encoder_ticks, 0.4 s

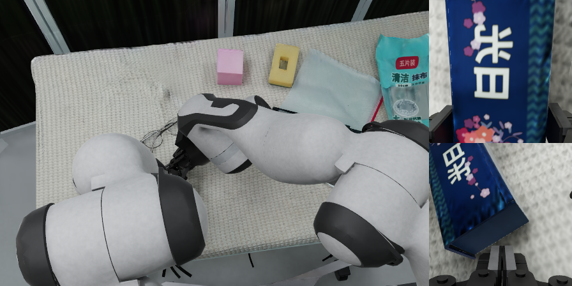R joints 45 35 -3 -116 91 143 -150, 420 235 31, -10 71 -70, 90 -24 -37, 1. L joints 12 15 -7 -153 -72 183 115, 402 368 25, 23 3 -97, -96 -12 -24, 53. Camera 44 170 1180, 35 -5 -93, -14 -99 0
2556,2443,2015,732,3083,3671,346,1,2182,2216,1968,311,1233,4126,3354,53

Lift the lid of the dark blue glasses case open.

2559,2467,2021,763,3087,3688,345,0,2182,2216,1968,311,1233,4126,3354,14
